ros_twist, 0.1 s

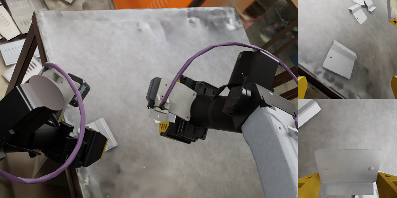R 244 -372 103, 44 17 -88, 87 -32 37, 59. L 216 -198 71, 18 -82 -54, -64 -52 57, 91. Camera -5 1 714, 36 -45 -82, -18 -89 41

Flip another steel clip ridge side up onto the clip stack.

right_twist: {linear: {x: -0.046, y: 0.146, z: 0.105}, angular: {x: 0.17, y: -1.09, z: 0.62}}
right_gripper: {position: 0.053}
left_twist: {linear: {x: 0.005, y: 0.056, z: 0.175}, angular: {x: -1.07, y: 1.45, z: 0.26}}
left_gripper: {position: 0.092}
